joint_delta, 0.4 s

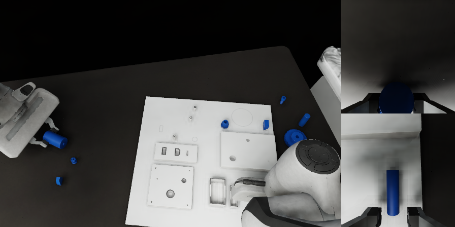R joints -5 -16 2 -174 1 158 59, 303 -267 30, 1 0 -100, -30 -95 0, 28. L joints 14 43 -3 -87 -28 94 13, 594 275 21, -40 -59 -70, 82 -57 1, 33. Camera 143 7 765, 53 -9 -85, -18 -98 0

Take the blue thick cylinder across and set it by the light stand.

R499525502510498512503501 L500500500500500500498467
